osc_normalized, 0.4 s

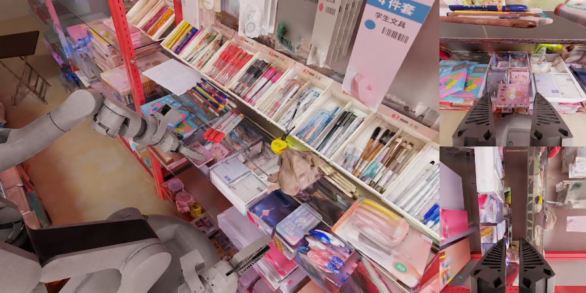R 425 -343 125, 100 -3 0, 0 0 100, 36. L 486 71 117, 66 1 -75, 2 -100 0, 119. Camera 110 -563 840, 44 56 -70, 78 -63 -1

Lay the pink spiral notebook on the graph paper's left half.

[0.000, 0.000, 0.000, 0.000, 0.000, 0.000, 0.37, 0.093, 0.002, -0.113, 0.006, 0.058, -0.010, -0.98]
